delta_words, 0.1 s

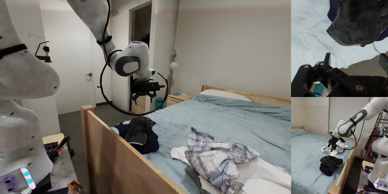R 4 224 678, 11 92 37, -98 16 -10, 88. Camera 594, 2 26 96, 100 -6 0

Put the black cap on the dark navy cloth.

R down 1 near 1 tipaway 0 close 1
